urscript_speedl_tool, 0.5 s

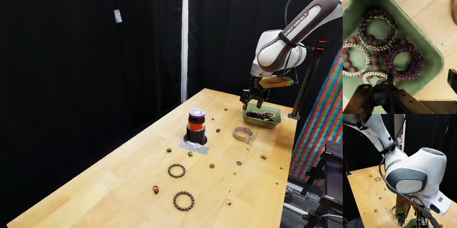R 389 404 760, -3 100 2, -96 -2 -28, 78. Camera 484, 0 50 87, 100 1 0

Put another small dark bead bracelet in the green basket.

speedl(in_tool([0.051, 0.114, 0.007, 0.00, 0.00, 0.00]), a=5)
rq_move(28)
